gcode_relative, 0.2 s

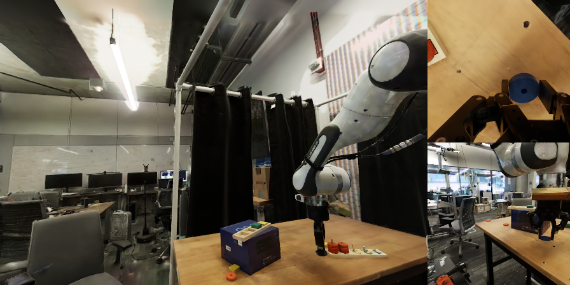R 435 -134 65, 1 0 -100, -55 83 -1, 36. Camera -57 508 389, 90 -40 15, -40 -92 -5

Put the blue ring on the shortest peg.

G91 G1 X-3.6 Y-21.3 Z1.6 A0.0 B0.0 C2.3 S0.1
